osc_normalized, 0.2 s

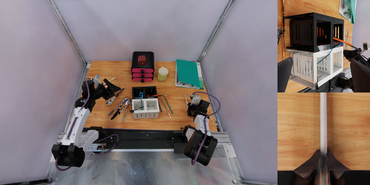R 202 -370 20, 67 0 -75, 0 -100 -1, 7. L 259 175 234, 69 -59 -43, 0 -58 81, 84. Camera -183 6 943, 52 2 -86, 0 -100 -2

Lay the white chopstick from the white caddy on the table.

[0.003, 0.011, -0.010, -0.001, -0.006, 0.014, 1.00, 0.000, 0.000, 0.000, 0.000, 0.000, 0.000, -1.00]
